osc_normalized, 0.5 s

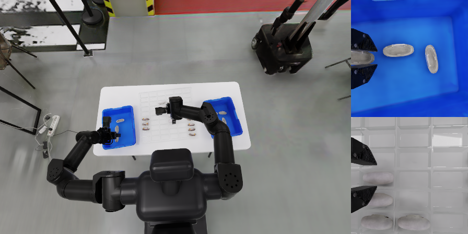R 485 -25 57, -1 3 -100, 100 7 -1, 36. L 386 402 46, 28 -5 -96, -3 -100 4, 22. Camera 6 -22 1328, 37 -2 -93, -5 -100 0

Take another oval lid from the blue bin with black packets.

[-0.053, 0.034, 0.401, 0.458, 0.022, -0.019, 0.28, -0.097, -0.242, 0.569, -0.308, -0.329, -0.355, 0.79]
